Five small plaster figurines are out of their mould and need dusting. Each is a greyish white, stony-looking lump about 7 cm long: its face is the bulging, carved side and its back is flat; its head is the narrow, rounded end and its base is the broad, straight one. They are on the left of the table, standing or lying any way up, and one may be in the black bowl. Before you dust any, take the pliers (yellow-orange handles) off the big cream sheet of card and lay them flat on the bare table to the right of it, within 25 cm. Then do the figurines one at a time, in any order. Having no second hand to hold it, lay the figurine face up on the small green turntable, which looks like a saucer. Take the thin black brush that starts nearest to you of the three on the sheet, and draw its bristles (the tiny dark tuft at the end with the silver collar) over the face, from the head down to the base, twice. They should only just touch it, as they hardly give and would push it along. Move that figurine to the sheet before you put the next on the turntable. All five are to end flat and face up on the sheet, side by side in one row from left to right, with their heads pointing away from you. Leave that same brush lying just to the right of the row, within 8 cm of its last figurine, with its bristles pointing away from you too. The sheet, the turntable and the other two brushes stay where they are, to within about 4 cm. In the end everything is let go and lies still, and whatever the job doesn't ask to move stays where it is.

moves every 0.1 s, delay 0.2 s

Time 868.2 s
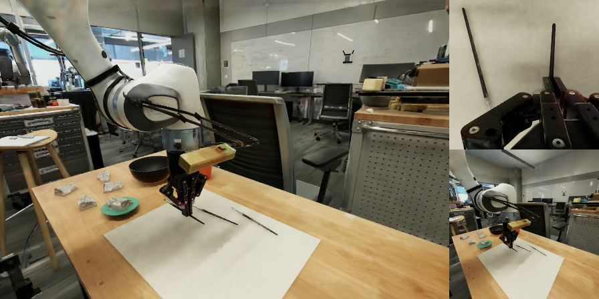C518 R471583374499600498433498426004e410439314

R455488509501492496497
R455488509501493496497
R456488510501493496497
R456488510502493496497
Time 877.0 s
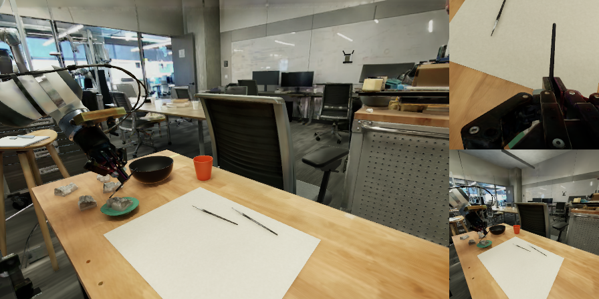C518 R431568393563573474462500407004e386435325

R509495495499499497497
R510495493499501497497
R511496492499501498497
R511496491499502498497
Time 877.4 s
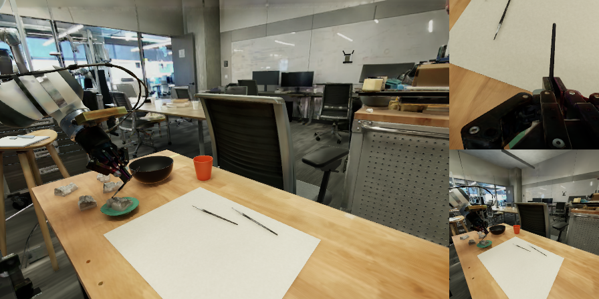C518 R433567393565572474463500407004e387435325

R510497491499502498497
R510497491
R509497491499502499497
R509497492500503499497
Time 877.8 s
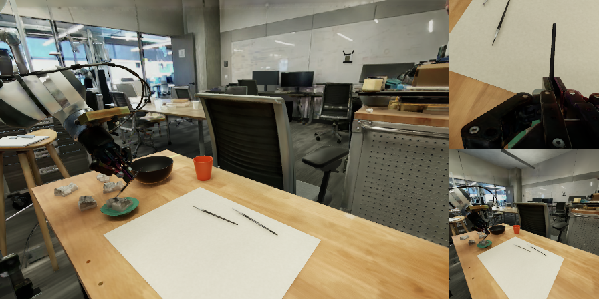C518 R435567391565571473461500408004e387435325

R509497492
R508497492
R508498492500503499497
R508498492
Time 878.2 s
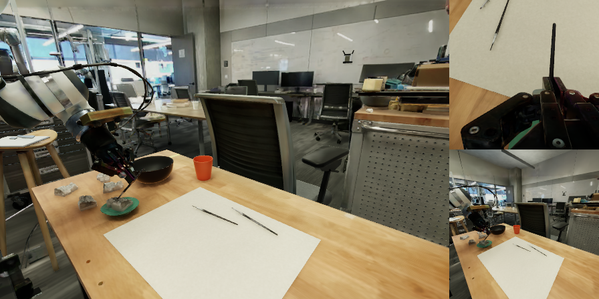C518 R437567390564571472460500408004e387435325

R509498492500503499497
R510498491500503499497
R510498491500504499497
R511498491500504499497
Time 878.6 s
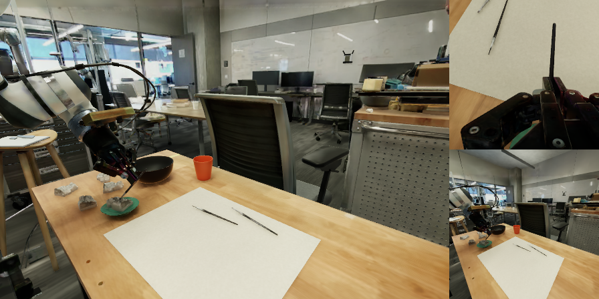C518 R439567389564571471458500409004e388435325

R511498491500504499497
R511496492500503498497
R510495493499501497497
R507485495
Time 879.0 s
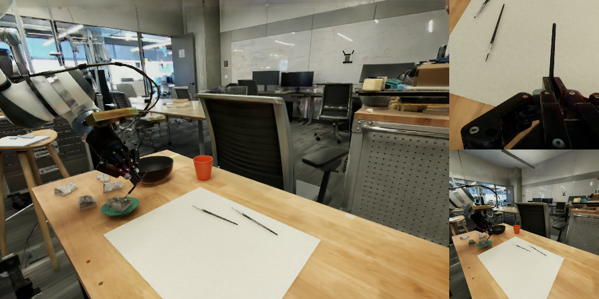C518 R441567387564571469456500410004e388435325

R505475495
R494477500500499500497
R482482503500497502497
R472490505499495504497
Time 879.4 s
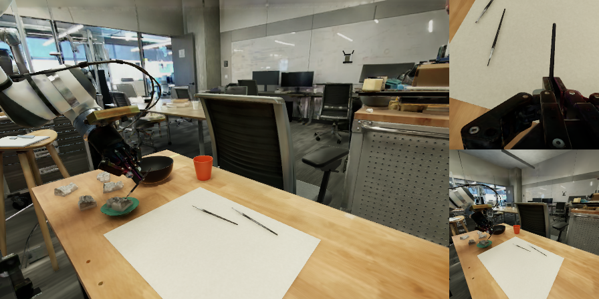C518 R443564388565570470457502410004e388435324

R468496504499495504497
R471499502499496504497
R476501499499497503497
R481502498
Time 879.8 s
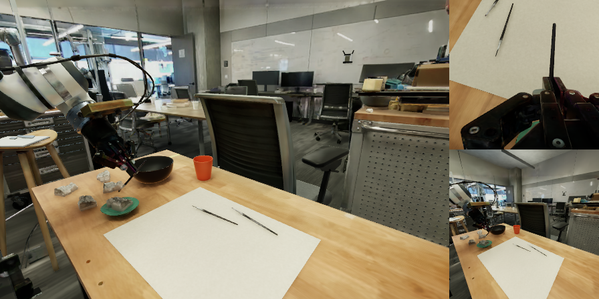C518 R436562392564572474461501408004e386434322

R487501496
R491504495
R494507494
R495508494
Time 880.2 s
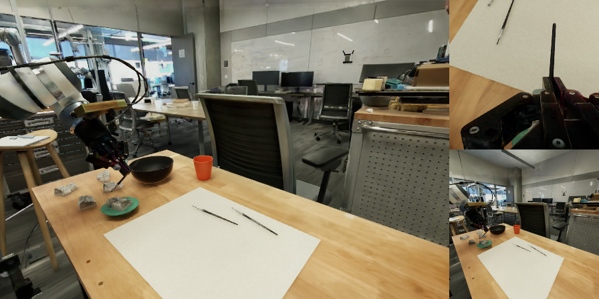C518 R432563393564573475463501407004e385433322

R496511494
R496512495
R497513496
R497513497
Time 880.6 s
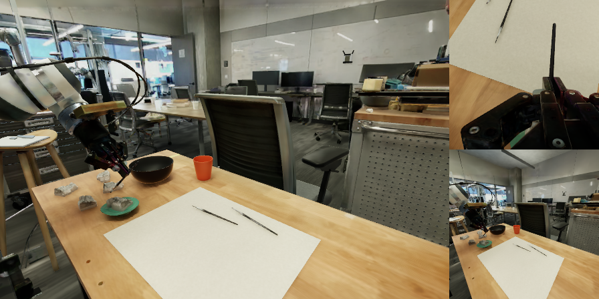C518 R432564393564573475463500407004e385434323

R498510497
R499508498
R500505498
R500504499
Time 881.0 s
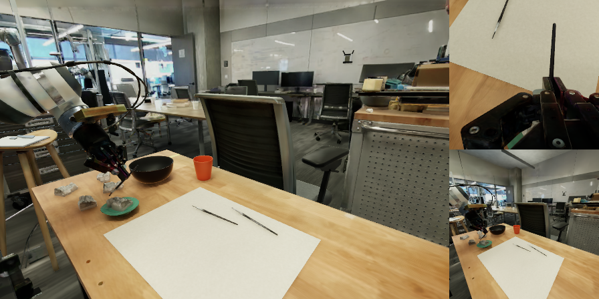C518 R431566392563573474463499407004e385434324

R500504499
R500504499
R500504499
R500503499
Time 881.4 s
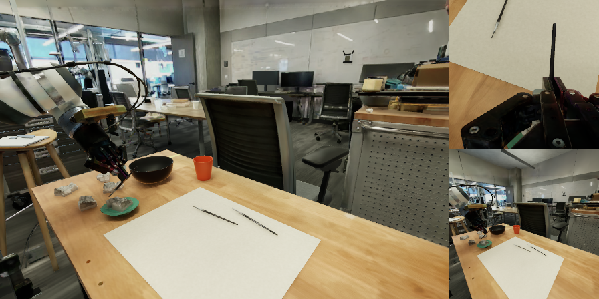C518 R431566392563573474463499407004e386434324

R500502499
hold
hold
hold
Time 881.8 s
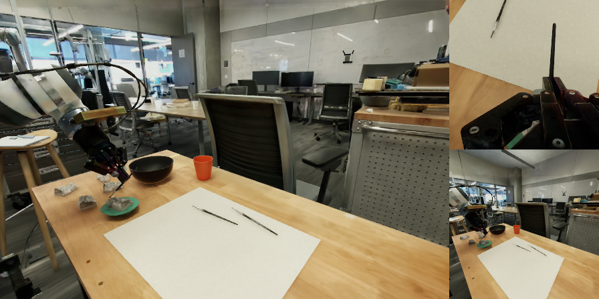C518 R431567392563573474462500407004e386435324

hold
R501502497501503502497
R501504495501505504497
R501505494502507505497
R499506493502508506497
R500503495501505503497
R501500496500502501497
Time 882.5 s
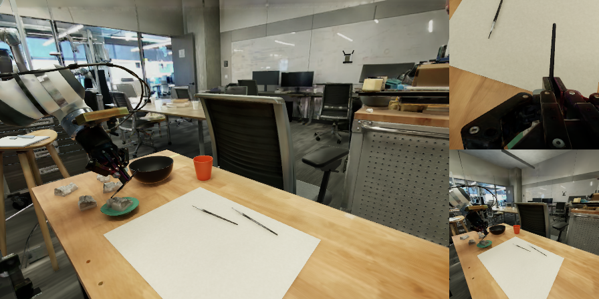C518 R432568391561575473459501409004e387435324

R502499497
R504498497499500499497
R507498496
R510498495499502499497
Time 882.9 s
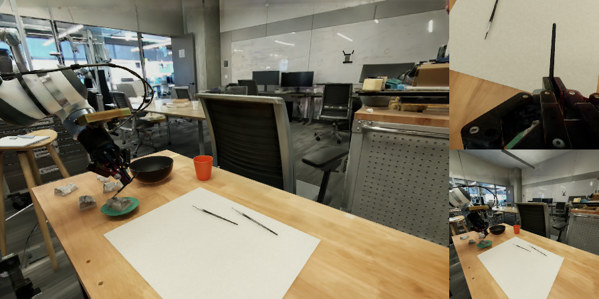C518 R433569390559576473457501410004e387435324

R510498494
R510499493499503500497
R509499494500503500497
R508499494500503500497
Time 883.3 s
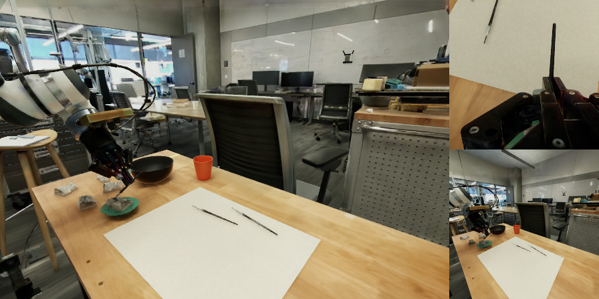C518 R435569389559575471456501410004e388435324

R507499495500503500497
R506499495
R506499495500503500497
R506500495
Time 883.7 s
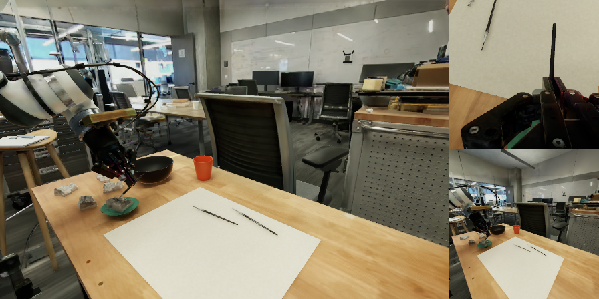C518 R437569388559575470454501411004e389435324

R506500495500503500497
R507500495500503501497
R507500495500503501497
R508500494500504501497
